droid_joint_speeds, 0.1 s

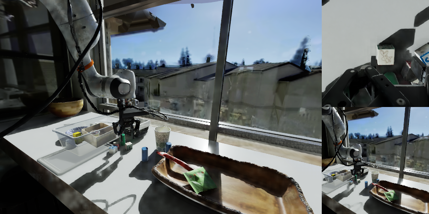R joints 13 30 -5 -116 4 146 -59, 588 78 62, -2 0 -100, -90 44 2, 58. Camera 89 -414 389, 84 49 -22, 51 -86 2

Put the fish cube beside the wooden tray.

[-0.02, 0.00, 0.02, 0.00, -0.03, 0.00, 0.01, 0.34]
